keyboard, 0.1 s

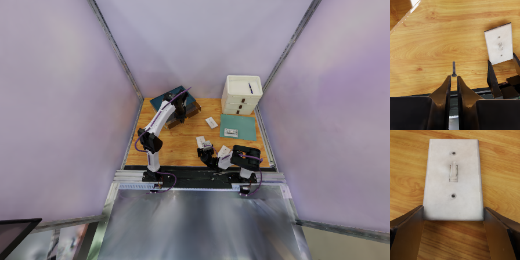R 62 927 375, -25 32 91, 96 -2 27, 69. L -91 730 498, 11 96 25, 99 -10 -7, 5. Camera 954, 0 86 50, 100 0 0

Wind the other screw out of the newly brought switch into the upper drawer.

R> x13 L> a11 r6 w7 i1 e4 x5
